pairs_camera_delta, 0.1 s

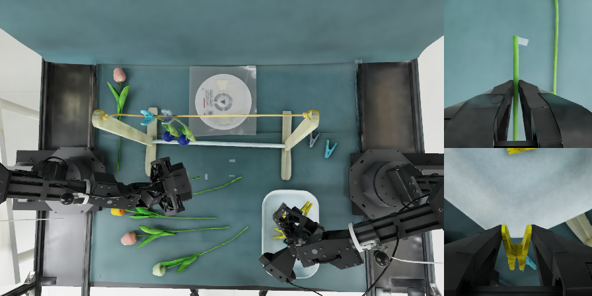R 208 187 825, 18 -11 98, -80 -59 9, 22. L -105 95 888, 51 -8 85, 29 95 -9, 3. Camera 975, -3 -10 -99

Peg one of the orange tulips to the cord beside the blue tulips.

R: position x=-22 y=-13 z=-49 rotation rx=-3.8 ry=-6.6 rz=+5.3 grip=-3 | L: position x=+8 y=-3 z=-36 rotation rx=+3.0 ry=+1.7 rz=-3.3 grip=-3
